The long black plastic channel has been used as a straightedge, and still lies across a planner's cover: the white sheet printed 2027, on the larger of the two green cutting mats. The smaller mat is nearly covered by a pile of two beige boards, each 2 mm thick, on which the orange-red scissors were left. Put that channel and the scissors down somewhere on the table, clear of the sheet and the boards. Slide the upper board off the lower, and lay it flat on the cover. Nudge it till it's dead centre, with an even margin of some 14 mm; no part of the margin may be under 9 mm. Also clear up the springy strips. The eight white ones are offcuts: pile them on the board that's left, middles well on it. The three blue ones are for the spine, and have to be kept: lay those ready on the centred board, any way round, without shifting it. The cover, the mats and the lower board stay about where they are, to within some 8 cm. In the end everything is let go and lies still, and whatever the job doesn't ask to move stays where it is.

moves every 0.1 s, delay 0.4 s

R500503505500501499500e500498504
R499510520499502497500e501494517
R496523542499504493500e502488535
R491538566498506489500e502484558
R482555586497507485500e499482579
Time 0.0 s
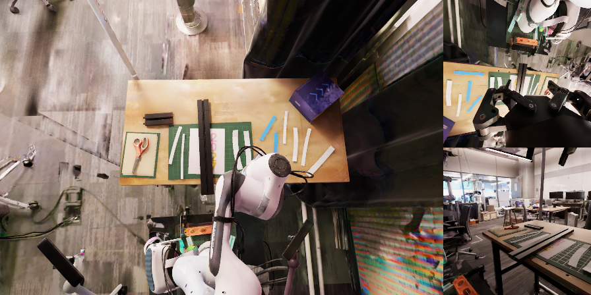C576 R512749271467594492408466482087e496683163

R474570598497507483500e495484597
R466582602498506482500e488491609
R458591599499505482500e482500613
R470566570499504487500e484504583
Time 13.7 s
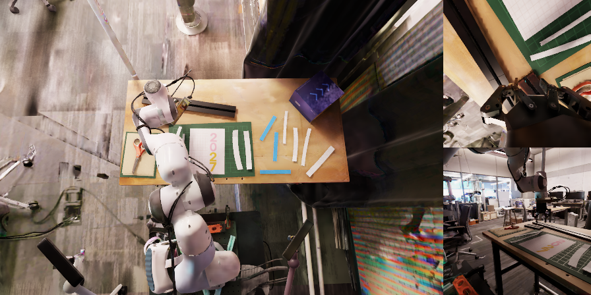C576 R432816366501600499443500418056e468713257

R480497475501518501500
R477496473501519501500
R475496471501520501500
R479497477501517501500
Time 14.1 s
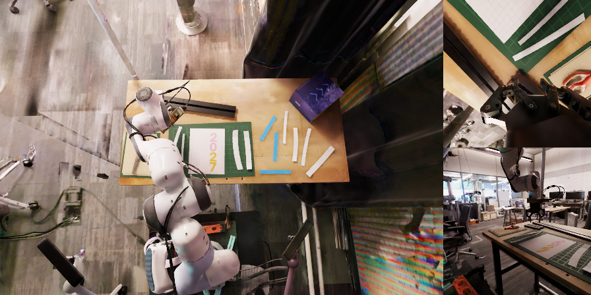C576 R425816358501600499429500430056e465708252

R476496474501518502500
R474496473501520502500
R479497478501517502500
R476496475501519501500
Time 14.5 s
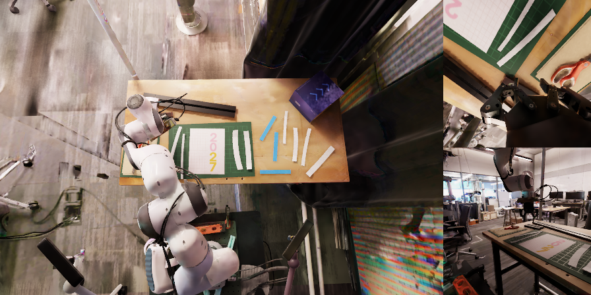C576 R418815349501600499417501444056e463704247

R474496473501521501500
R478496478501517502500
R475496476501518502500
R473496474501520502500
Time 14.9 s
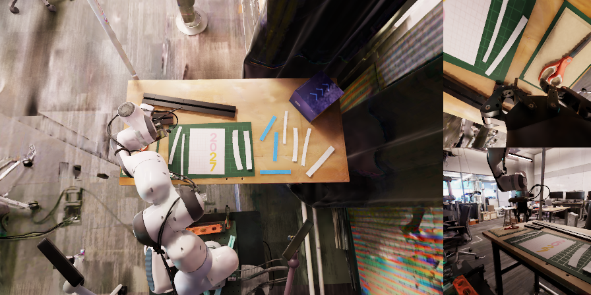C576 R411814340501600499409501459056e460701243

R478496479500517502500
R477496480500517502500
R479496482501516502500
R481497484501515501500
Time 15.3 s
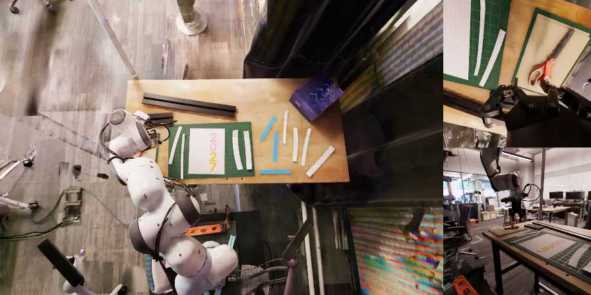C576 R404814332501600500403501476056e458698239

R482497486501513501500
R487497491500509501500
R489497494500508502500
R490497496500507502500
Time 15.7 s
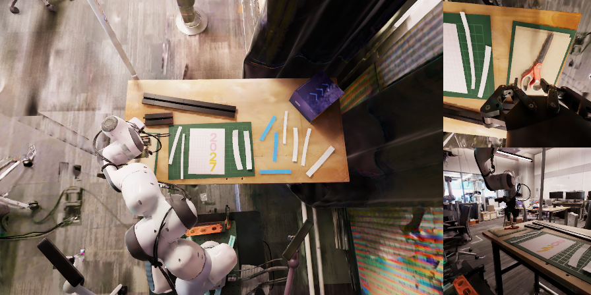C576 R397813324501600500400501494056e457696235

R490497496500507502500
R489497495500506502500
R489498495500506502500
R489498495500506501500
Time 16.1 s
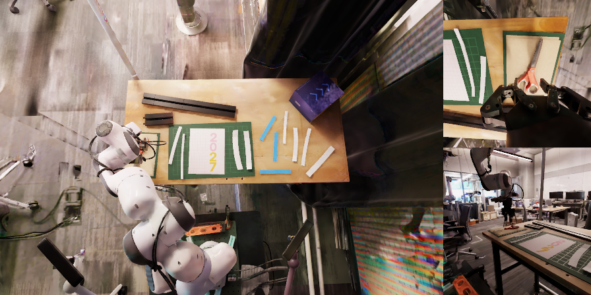C576 R394813320501600500400501501056e456696233

R490498496500506501500
R492498498500504501500
R494498500500503502500
R496497502
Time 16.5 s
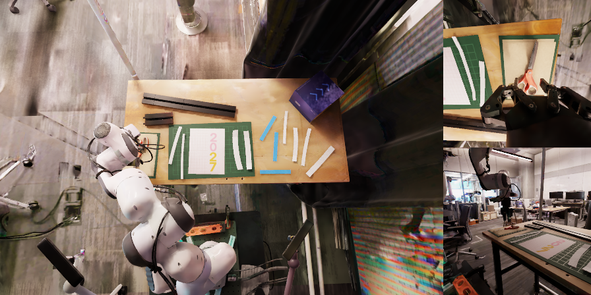C576 R393813318501600500400501506056e455695232

R496497503
R495497503
R495498503
R495499503
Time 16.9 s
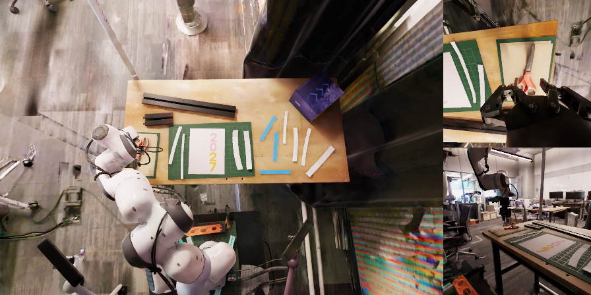C576 R391813317501600500400501509056e455695232

R496499502
R497500502
R498500502
R499500502
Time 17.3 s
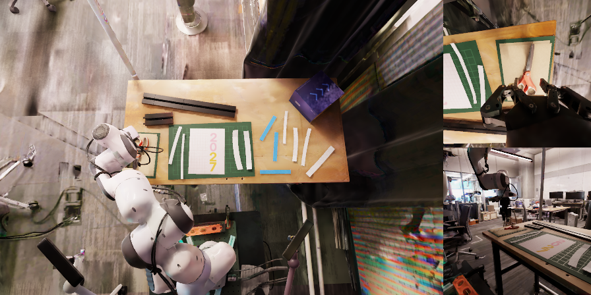C576 R391812317500600500401500511056e455695231

R499500502
R499500502
R499500502
hold
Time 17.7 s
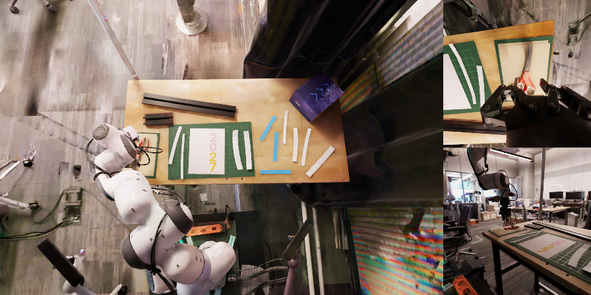C576 R390812317499600500401499511056e455695231

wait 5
R502513501500496499500
R504522501500493499500
R505527502500492500500
R504527503501493500500
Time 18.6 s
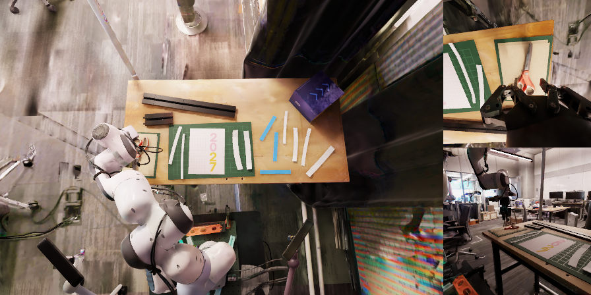C576 R390812317499600500401499511056e454695231

R504524502501495500500
R503519500501497500500
R503515499
R503511499501498501500
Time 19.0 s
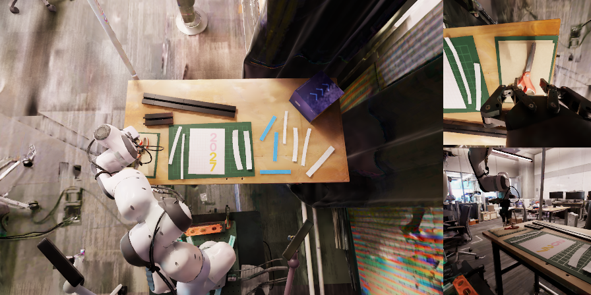C576 R391817317500600499400500505056e453697233

R503510499
R503510498
R503508497
R502507496
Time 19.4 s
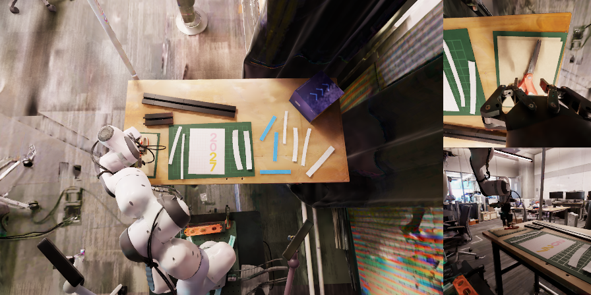C576 R391823318501600499400501501056e451699235

R502506496
R502505496
R502504496
R502503496
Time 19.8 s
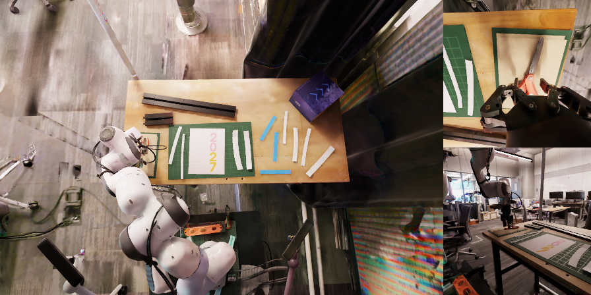C576 R391825319500600500400500500056e451700236

R502502496
R502502496
R502501496
R502500496
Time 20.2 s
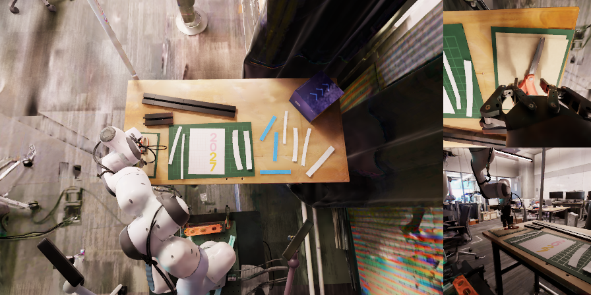C576 R391826319500600500400500500056e451700236

R501498497
R501497498
R501496499
R502496499
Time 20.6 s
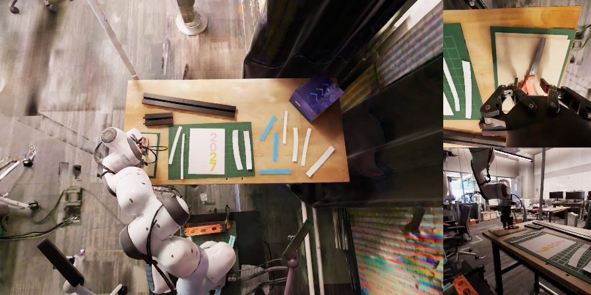C576 R392827318500600500400500500056e451700236

R502498500
hold
hold
hold
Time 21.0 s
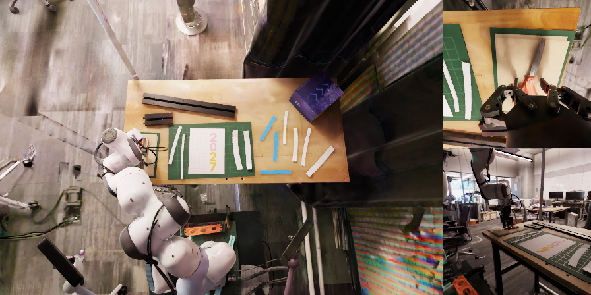C576 R392827318499600500400499500056e451700236

hold
hold
hold
R499501500500500499460
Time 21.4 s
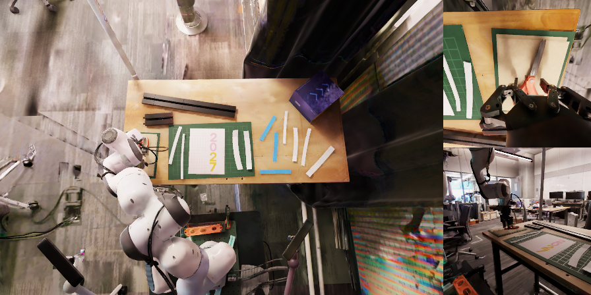C576 R392827318499600500400499500056e452700236

R499501500500500499460
R499501500500500500460
R499501500499501500460
R499501500499501500466
R499501500499501500467
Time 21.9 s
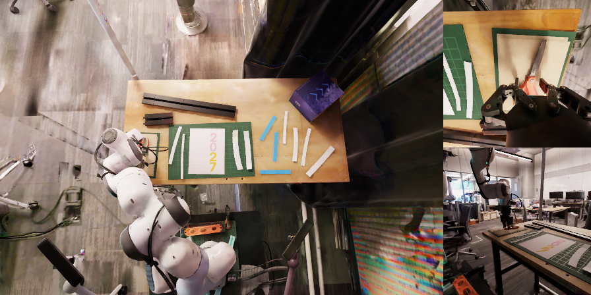C576 R392827318500600500400500500048e452700236

R499501500499501500467
R499501500499501500467
R500486501
R501470501
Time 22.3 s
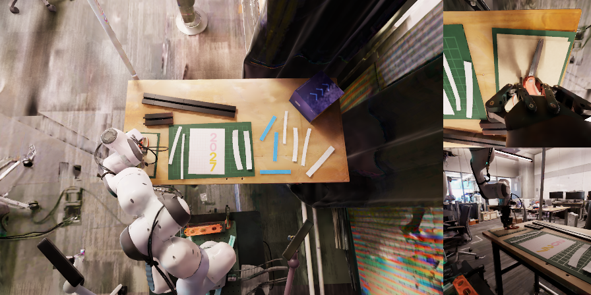C576 R392827318500600500400500499033e452700236

R513465507500499500490
R526464513500498500490
R536469516500496500490
R544480518500494500490
R547488518500493500490
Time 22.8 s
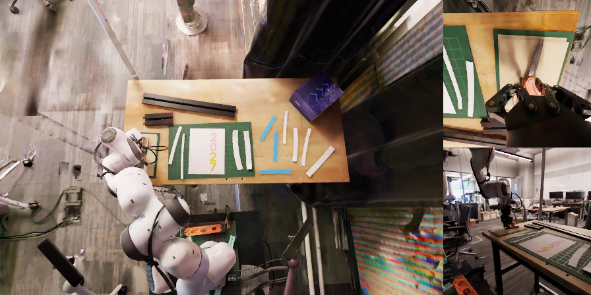C576 R392824318500600500400500500033e452699235

R548494516500493500490
R536496509500494500490
R535496509500494500490
R535495510501494500490
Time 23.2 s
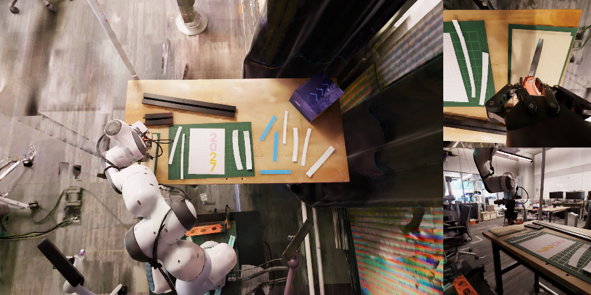C576 R401817324500600500400500498033e457696235

R540494513501493500490
R533494510501494501490
R535494512501494501490
R537494513502494501490
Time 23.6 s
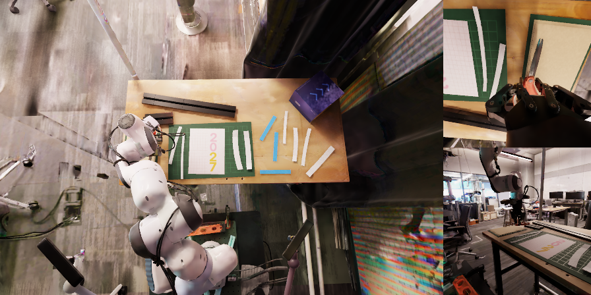C576 R413817329500600499400500494032e461695237

R541494515502493501490
R532494512502494501490
R533494513502494501490
R534495515502494502490
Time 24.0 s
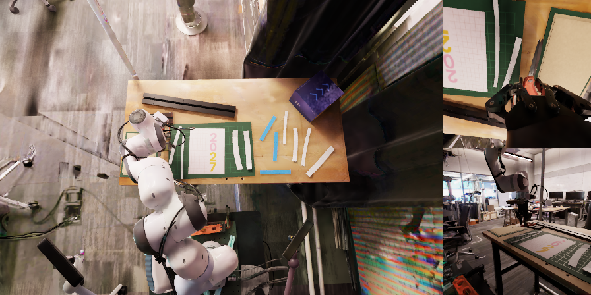C576 R424817334501600498401501490032e464695238

R539495518502493502490
R531495515502494502490
R531495517502494502490
R531495519502494502490
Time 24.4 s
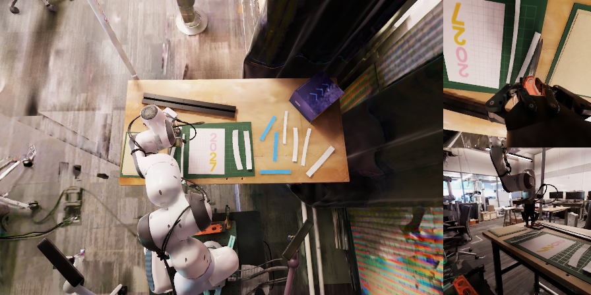C576 R435817338501600498401501485032e467695239

R535495523502494502490
R527495521502495502490
R529497523502495502490
R531499524502494502490
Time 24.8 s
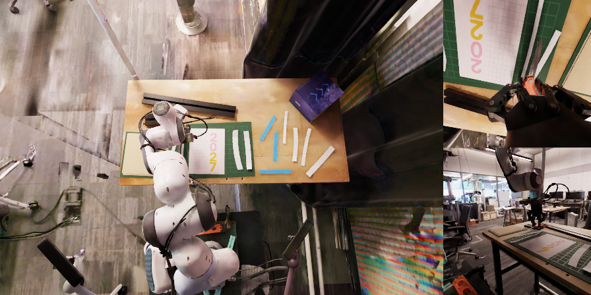C576 R446817342502600498402501481032e471695241

R536500526502493501490
R528500523501495501490
R530500524501495501490
R531500525501494501490
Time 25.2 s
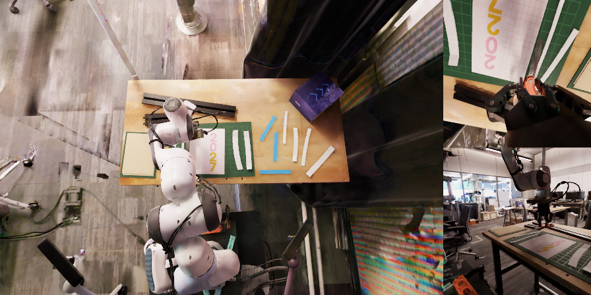C576 R457815346501600499403501477032e474696242

R536499527501493501490
R528499522500495501490
R530499523500495501490
R532499524500494501490
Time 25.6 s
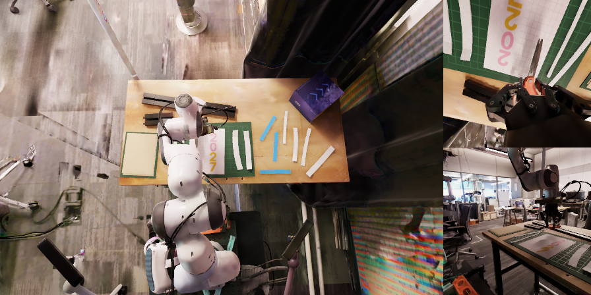C576 R467816351501600499404501473032e477697245

R536499526500493501490
R529500522500495501490
R531500523500495501490
R532500524500494501490
